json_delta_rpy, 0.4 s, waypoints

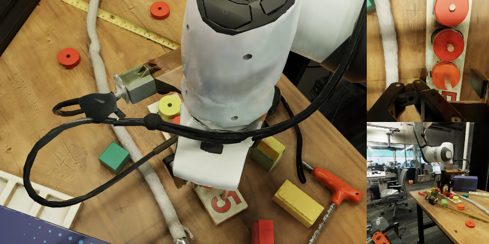R 592 109 31, 0 0 -100, -94 33 0, 56. Camera 777 203 560, -36 -29 -88, -66 75 2

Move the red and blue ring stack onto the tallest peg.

{"arm": {"position": {"x": -0.7, "y": -1.9, "z": 12.8}, "rotation": {"roll": 0.1, "pitch": 0.0, "yaw": 0.0}, "grip": 0.68}}
